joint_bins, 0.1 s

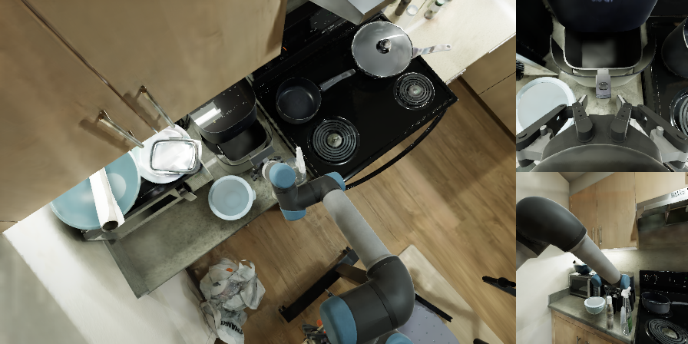R joints -198 -52 87 -147 -85 -10, 775 -87 166, 37 -4 -93, -11 -99 0, 59. Camera 592 99 1371, 14 -13 -98, -65 -76 0

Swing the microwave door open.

130 120 133 131 127 129 179
